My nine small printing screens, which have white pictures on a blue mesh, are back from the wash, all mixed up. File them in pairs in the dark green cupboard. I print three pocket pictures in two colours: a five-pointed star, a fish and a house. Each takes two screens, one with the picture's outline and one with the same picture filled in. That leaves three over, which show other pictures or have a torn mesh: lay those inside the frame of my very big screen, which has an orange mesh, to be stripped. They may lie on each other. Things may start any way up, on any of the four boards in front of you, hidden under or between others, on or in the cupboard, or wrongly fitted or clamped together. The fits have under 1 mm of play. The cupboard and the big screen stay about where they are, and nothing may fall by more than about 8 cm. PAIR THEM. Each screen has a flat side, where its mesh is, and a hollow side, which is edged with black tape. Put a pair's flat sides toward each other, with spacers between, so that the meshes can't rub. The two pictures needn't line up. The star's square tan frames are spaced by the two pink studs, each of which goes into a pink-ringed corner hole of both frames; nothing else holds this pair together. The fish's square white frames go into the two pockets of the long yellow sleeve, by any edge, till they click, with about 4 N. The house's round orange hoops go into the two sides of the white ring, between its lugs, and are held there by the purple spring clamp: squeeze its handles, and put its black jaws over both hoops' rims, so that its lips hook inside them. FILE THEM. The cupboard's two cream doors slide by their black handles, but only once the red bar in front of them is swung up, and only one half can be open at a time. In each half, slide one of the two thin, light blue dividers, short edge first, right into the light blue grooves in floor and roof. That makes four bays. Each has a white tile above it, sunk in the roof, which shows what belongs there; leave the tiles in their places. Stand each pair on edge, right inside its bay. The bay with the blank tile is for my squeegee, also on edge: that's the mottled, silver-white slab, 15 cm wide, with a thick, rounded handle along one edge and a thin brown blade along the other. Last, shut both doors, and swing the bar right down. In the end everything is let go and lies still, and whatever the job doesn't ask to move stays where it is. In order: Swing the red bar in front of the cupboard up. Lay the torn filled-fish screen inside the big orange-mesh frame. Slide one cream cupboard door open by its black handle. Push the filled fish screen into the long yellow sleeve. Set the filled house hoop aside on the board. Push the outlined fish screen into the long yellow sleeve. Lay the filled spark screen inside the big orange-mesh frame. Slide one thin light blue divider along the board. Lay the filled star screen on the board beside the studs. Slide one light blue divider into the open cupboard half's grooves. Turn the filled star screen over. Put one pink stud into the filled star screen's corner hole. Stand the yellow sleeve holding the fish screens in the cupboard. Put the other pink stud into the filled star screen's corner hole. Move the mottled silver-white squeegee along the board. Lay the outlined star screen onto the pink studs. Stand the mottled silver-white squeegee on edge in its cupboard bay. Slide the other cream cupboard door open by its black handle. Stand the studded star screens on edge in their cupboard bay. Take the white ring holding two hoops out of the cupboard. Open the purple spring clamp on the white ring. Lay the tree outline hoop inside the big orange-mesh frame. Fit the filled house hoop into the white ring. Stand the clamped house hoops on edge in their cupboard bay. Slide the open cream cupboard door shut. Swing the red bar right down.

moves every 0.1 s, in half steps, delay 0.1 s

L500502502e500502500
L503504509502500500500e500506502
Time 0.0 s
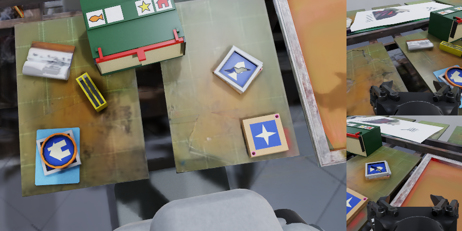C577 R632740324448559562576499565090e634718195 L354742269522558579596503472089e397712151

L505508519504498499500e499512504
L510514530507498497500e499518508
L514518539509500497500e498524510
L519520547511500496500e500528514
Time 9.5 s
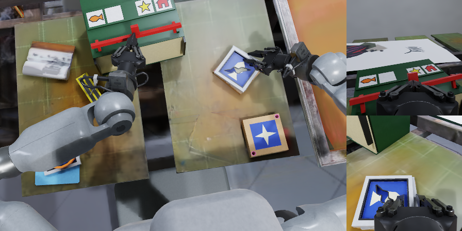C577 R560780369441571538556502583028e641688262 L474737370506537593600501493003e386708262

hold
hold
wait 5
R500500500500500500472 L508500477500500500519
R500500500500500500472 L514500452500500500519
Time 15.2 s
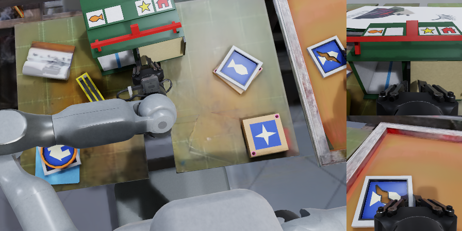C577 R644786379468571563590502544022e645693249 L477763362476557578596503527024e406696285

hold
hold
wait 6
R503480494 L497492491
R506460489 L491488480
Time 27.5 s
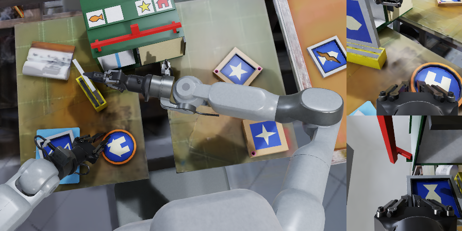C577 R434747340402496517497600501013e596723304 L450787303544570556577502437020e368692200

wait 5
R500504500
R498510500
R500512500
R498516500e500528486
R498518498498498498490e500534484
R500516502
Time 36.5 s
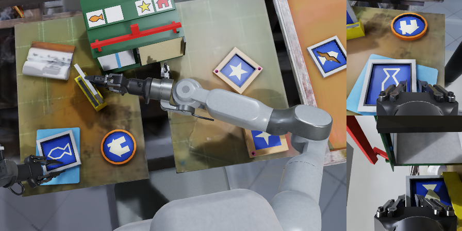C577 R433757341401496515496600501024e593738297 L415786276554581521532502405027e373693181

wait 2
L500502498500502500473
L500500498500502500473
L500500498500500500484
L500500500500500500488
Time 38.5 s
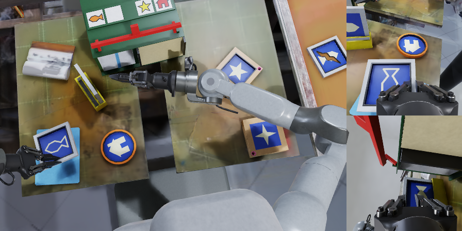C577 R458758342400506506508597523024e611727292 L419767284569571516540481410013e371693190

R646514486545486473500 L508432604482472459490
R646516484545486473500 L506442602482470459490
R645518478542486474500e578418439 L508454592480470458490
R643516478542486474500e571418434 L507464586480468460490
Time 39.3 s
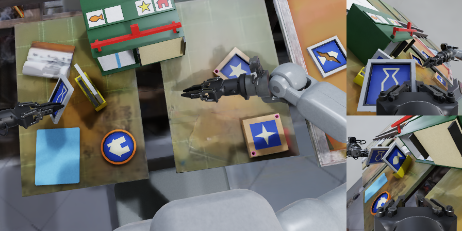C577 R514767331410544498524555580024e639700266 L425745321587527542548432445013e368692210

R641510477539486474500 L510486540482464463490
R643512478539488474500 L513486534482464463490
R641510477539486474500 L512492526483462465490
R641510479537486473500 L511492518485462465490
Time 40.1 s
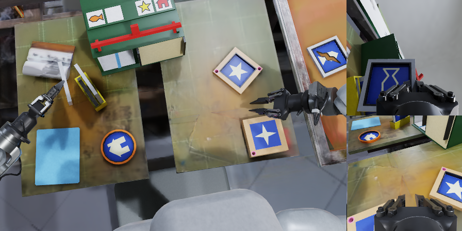C577 R561772323428570507515506599024e647685236 L425739335558503581524404486013e368693201

R522500499507498497500 L512500498486466472490
R508498501 L514498498488472474490
L514500500491480482490
L514502500496488489490
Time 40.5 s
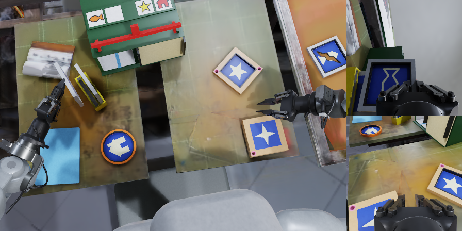C577 R565772323430571508514502599024e647684233 L426740336535502594506400500013e369693199

L517512507497492491490
L524524512499496496490
L526528512
L518528513
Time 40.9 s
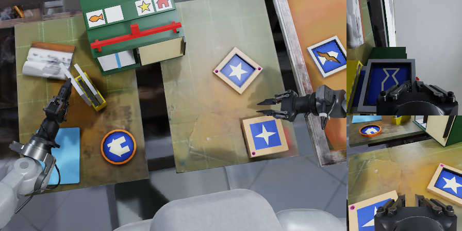C577 R566772323430571509514502599024e647684233 L430744338532502595502400501013e368694203

L507516509
L501504504
hold
hold
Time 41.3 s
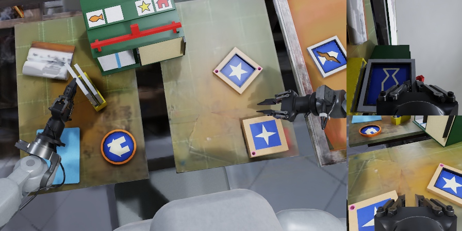C577 R566772323430571509514502599024e647684233 L431746339532502595502400502013e368695207

hold
R502524498498500500482
R505548497498500500482
R507552491498500498489
R506542489
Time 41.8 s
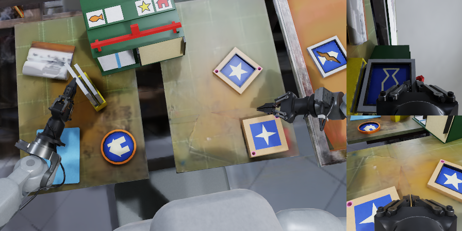C577 R567779322430571509515502599003e647684234 L431746339532502595502400501013e368695207

R505522479
R505508466
R506502464
R507502469
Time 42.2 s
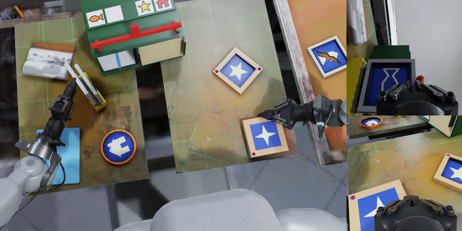C577 R567781318430571509514502599003e647683233 L431746339532502595502400501013e368695207

R507504471
R505504481
R505504483
R503504482
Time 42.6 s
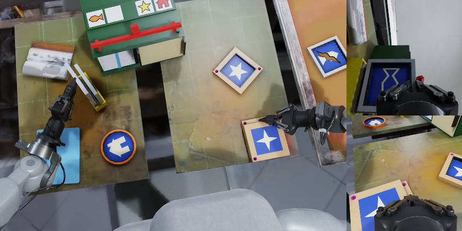C577 R568781314430571509515502599002e646681229 L431746339532502595502400501013e368695207

R503504480
R503504482
R503504482
R503504482
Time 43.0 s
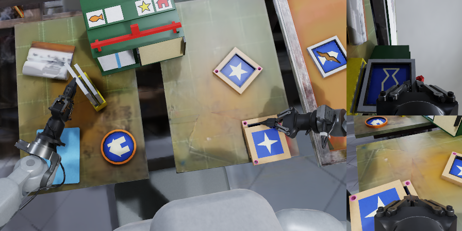C577 R569781312430571509515502599002e646680227 L431746339532502595502400501013e368695207

R502506486
R501506492
R501506494
R501504494
R501504494
R501504494
R501504494
R501504494
R501504494
R501504494 L502504498
R501504494 L504508499
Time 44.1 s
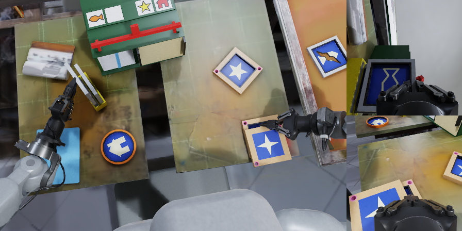C577 R569781311430571509515501599002e646679226 L431746339531502595502400501013e368695207

R501504494 L504510499
R501504494 L502512498
R501504494 L500514498
R501504494 L500512498
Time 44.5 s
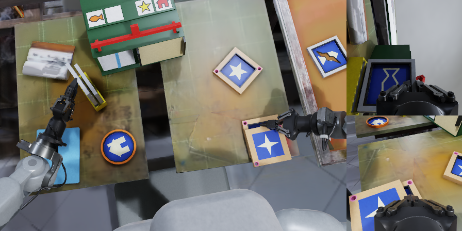C577 R569781311430571509515501599002e646679226 L431747339532501595502400501013e368695208

R501504494 L500508498
R501504494 L500504498
R501504494 L500504498
R501504494
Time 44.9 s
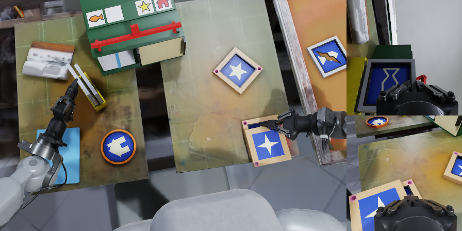C577 R569781311430571509515501599002e646679226 L431748339532502595502400501013e368695208

R501504494
R501504494
R501504496
R501504496
R501504494 L500500498
R501504494 L500500498498498500490
R501504496 L501500496
R501504496 L503498496500496500490
R501504494 L500502498
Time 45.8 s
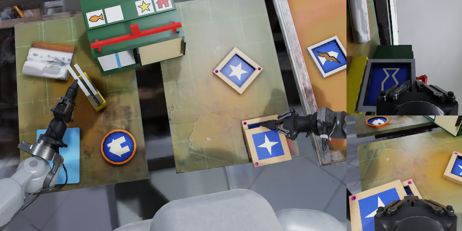C577 R569781311430571509515501599002e646679226 L431748339530502595502400502013e368695208

R501504494 L505506497
R501504496 L504506499
R501504496 L502506500
R501504494 L500508500
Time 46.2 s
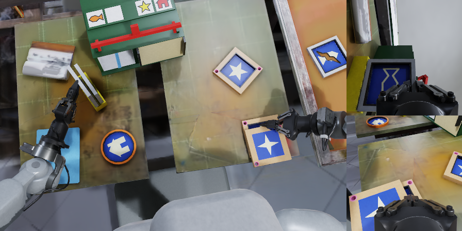C577 R569781311430571509515501599002e646679226 L432749338529502596502400502013e368696209

R501504494 L498510500
R501504496 L498512502
R501504496 L498518500
R501504494 L496520499e500512498
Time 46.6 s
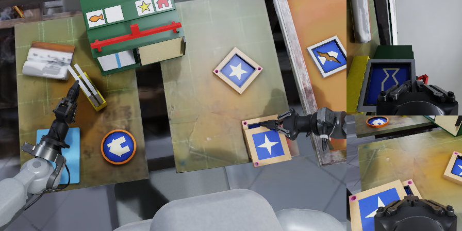C577 R569781311430571509515501599002e646679226 L432749339530501596502400500013e368696210

R501504494 L496524497e501512496
R501504496 L496530497
R501504496 L500500500500500500490
R501504494
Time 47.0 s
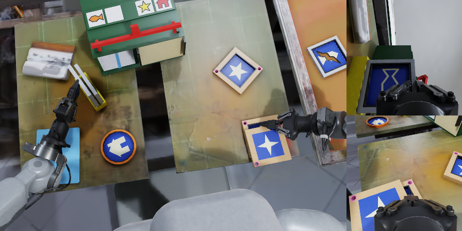C577 R569781311430571509515501599002e646679226 L432749339530499596501400499013e368698210

R501504494
R501504496
R501504496
R501504494
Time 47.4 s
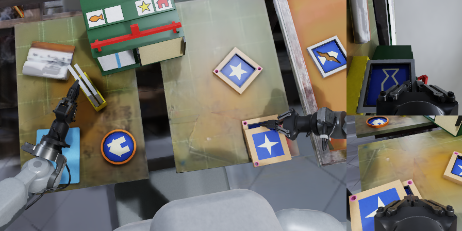C577 R569781311430571509515501599002e646679226 L432749339530500596501400499013e368698210

R501504494
R501504496 L500502500
R501504496 L498502502
R501504494 L496500501
R501504494 L496500501
R501504496 L496502501
R501504496 L496506501
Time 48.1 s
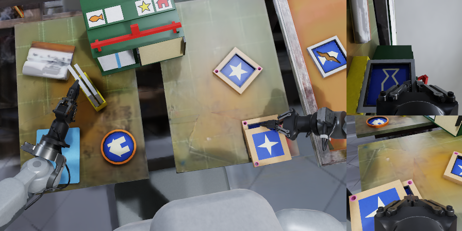C577 R569781311430571509515501599002e646679226 L432749339530500595501400500013e368698209

R501504494 L496508501
R501504494 L496510501
R501504496 L498512500
R501504496 L500508500
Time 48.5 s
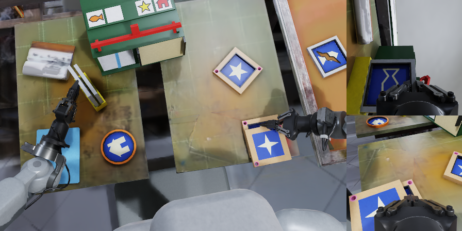C577 R569781311430571509515501599002e646679226 L431751339530500595501400500013e368698210

R501504494 L498512500
R501504494 L500514500
R501504496 L500512500e502516500
R501504496 L500512500e502518498
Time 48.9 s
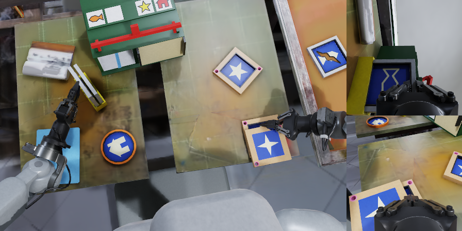C577 R569781311430571509515501599002e646679226 L431753339530500595502400500013e368699211

R501504494 L498510502
R501504494 L498508502
R501504496 L500506502
R501504496 L500510502
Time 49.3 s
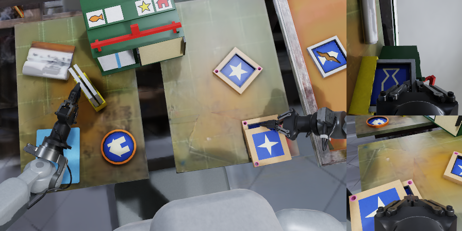C577 R569781311430571509515501599002e646679226 L431755339530500595501400500013e368701211

R501504494 L500510502
R501504496 L498510500
R501504496 L498508500
R501504496 L498508500
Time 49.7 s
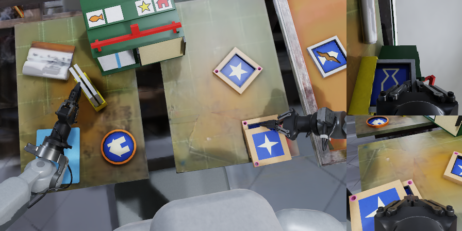C577 R569781311430571509515501599002e646679226 L431755339530499595501400499013e368701212

R501504496 L498510500
R501504494 L498510500
R501504496 L498508500
R501504496 L498508500
R500484498498500500530 L498498500500500500490
R499464504498500500530 L500488500
R499454508504500501520 L498488500500508500490
R498454510510502500505 L496490497502514500490
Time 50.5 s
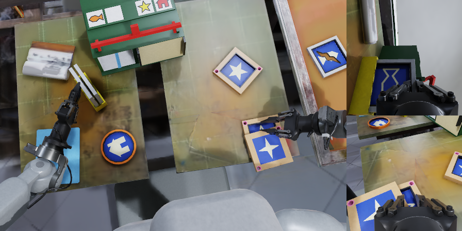C577 R569778310431572508515503599029e646678224 L432755339531500595501400500013e368701211

R499468504517504497500 L486490500504524501490
R501480506523506495500 L482490499504532501490
R500486500533508493500 L471490502504532501490
R502486498542510490500 L474490500504534501490
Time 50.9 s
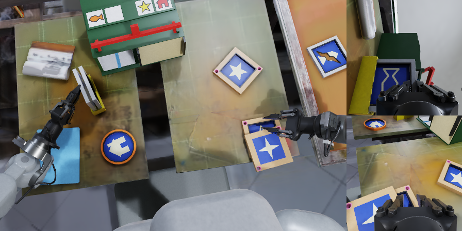C577 R569773311433572520517489598031e644675216 L432755336551500586500400500013e368700211

R502484488546512489500 L475490502504532501490
R504484486550514490500 L477490505502528500490
R503484478548512491500 L481492507502518500490
R506484477544512493500e459502411 L484494510504508501490
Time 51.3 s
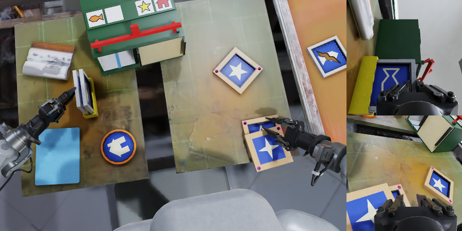C577 R571771311442565550521453586031e638670199 L429755335569500572500400500013e368701215

R508484473542512492500e457514414 L493498507
R510482475541512494500 L495504505
R513486466539512494500 L495504503
R516488462537512494500 L498504502
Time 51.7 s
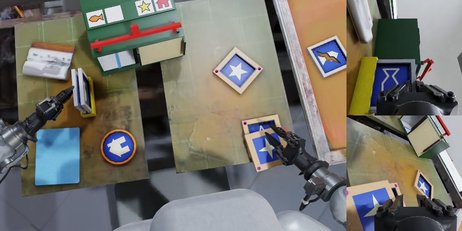C577 R572768305450549571521427565031e630671183 L428755335571499570500400498013e368702217

R522490453537510494500 L498502502
R529494446537510494500 L498502502
R537506431538512492500 L498502502
R541512421538510490500e419556423 L498502502
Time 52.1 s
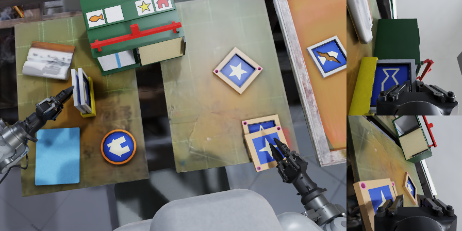C577 R575765295456529585518410540031e618678169 L428755335571499570500400498013e368702217

R541540417537510485500
R541564419535512481500
R526572449529512480500
R513572480525512482500
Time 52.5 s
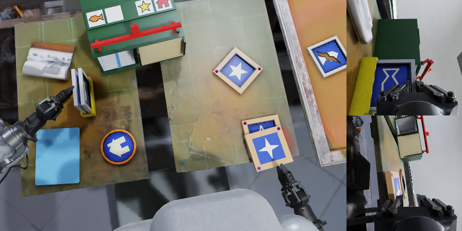C577 R581773278462511592507401514031e605692157 L428755335571499570500400498013e368702217

R506546499518508489500e503568509
R506532503509506493500e518538517
R500514502
R499504504
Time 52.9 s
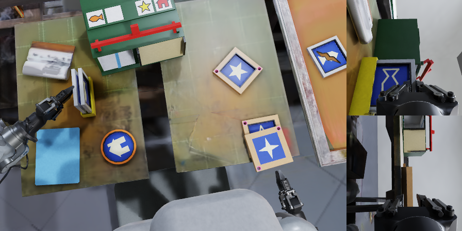C577 R582782276467504594499400504031e603704157 L428755335571499570500400498013e368702217

R501498504
R503498505
R503498505
R501498504
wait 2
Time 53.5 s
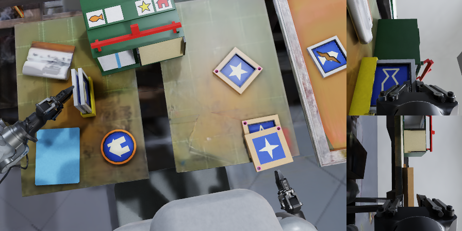C577 R582782277467503594499400503031e604704158 L428755335571499570500400498013e368702217

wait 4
R505500495502494500500 L500500500500500500514
R510500487500490500500 L500498500500500500513
R510504487498490500500 L500498500500500500510
R506504487500492500500 L502496500
R501504492 L502494500
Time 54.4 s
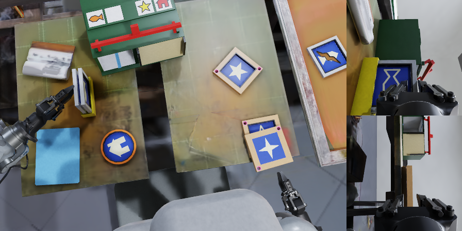C577 R584782275462503593499400502031e607704159 L428756335571499570500400499024e368702217

R500502498 L502494500
L502496500
L502496500
L500496500
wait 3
R492500515
R488498526
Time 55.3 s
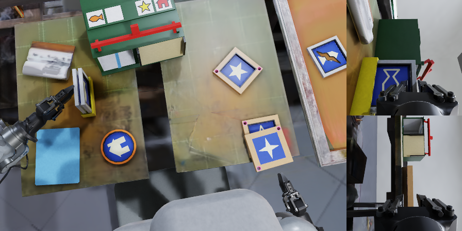C577 R584783275461503592499400503031e608704160 L428755335571499570500400498024e368702217

R487496530
R493496519
R494498515
R493500517
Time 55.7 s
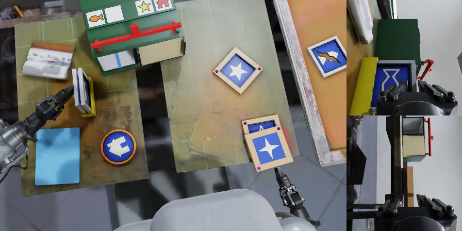C577 R582782279461503592499400503031e608706161 L428755335571499570500400498024e368702217

R493498517
R496498516
R496498514
R496498514
